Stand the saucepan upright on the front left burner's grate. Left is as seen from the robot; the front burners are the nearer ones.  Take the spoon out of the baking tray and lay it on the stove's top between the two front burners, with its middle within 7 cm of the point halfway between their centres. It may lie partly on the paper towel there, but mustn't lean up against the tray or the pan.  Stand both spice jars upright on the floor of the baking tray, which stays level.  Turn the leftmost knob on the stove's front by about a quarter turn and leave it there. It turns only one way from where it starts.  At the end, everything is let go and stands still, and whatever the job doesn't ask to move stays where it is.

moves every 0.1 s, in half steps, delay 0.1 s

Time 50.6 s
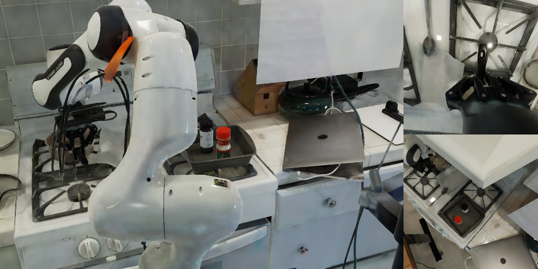C529 R405676534501600500412501452019e474559451

R493510508499500503481
R494510506
R496510505
R496510505
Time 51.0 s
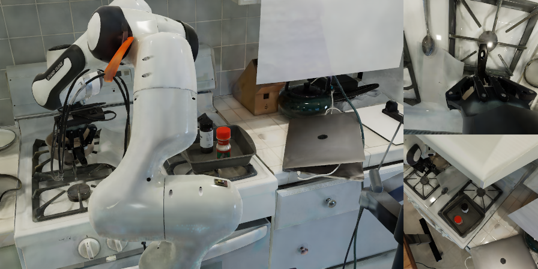C529 R404676535500600500412500453019e473559451

R495510503
R497496502
R497482502
R498466501
R497450499
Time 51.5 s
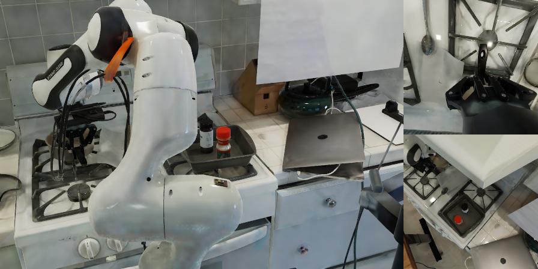C529 R404677535500600501412500453019e473560452

R497450499
R500452496
R501458490
R503462489
